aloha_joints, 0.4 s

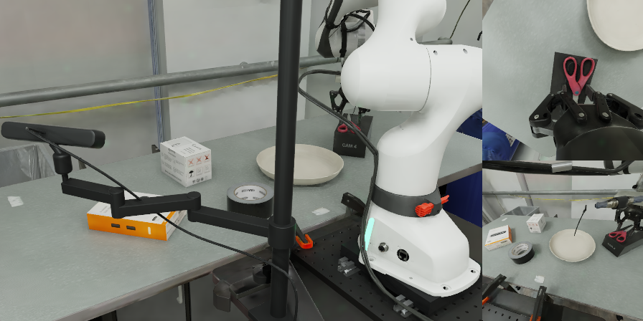R joints -36 41 -3 -96 3 136 4, 530 -424 92, -1 0 -100, 69 72 -1, 49. Camera -486 691 601, 76 -51 -41, -56 -83 0
[-0.632, 0.712, -0.046, -1.676, 0.046, 2.381, 0.076, 0.59]

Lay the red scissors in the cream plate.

[-0.629, 0.707, -0.046, -1.682, 0.046, 2.392, 0.073, 0.00]
